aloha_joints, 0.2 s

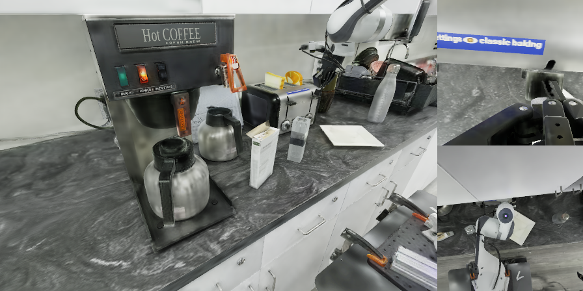R joints -26 5 9 -123 4 141 158, 588 -162 178, 24 -1 -97, 4 -100 2, 0. Camera 49 634 426, 75 -43 -49, -51 -86 -3
[-0.447, 0.095, 0.164, -2.153, 0.077, 2.467, 2.749, 0.00]

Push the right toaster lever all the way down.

[-0.446, 0.109, 0.164, -2.157, 0.075, 2.488, 2.751, 0.00]
